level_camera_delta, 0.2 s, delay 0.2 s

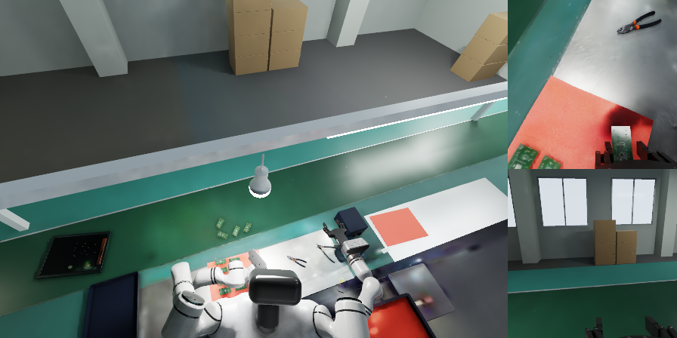R 411 1036 486, -22 28 93, 97 0 23, 64. L 44 1223 275, 25 96 13, 63 -7 -77, 40. Camera 1262, 3 78 62, 100 -3 0

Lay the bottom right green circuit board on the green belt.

L504516501500500500496
